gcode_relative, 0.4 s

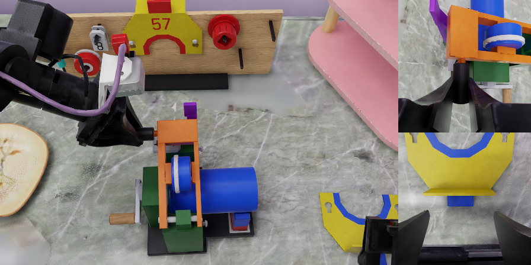R 148 -316 62, 58 -2 -81, -3 -100 1, 86. L 304 93 199, 1 -82 -57, -100 -5 5, 20. Camera 5 -10 706, 51 1 -86, 1 -100 -1

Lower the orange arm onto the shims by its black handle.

T1 G91 G1 X0.0 Y0.0 Z0.0 A0.0 B0.0 C0.0 S87.4
T2 G91 G1 X3.1 Y-0.4 Z-9.8 A-0.1 B0.6 C0.0 S7.9
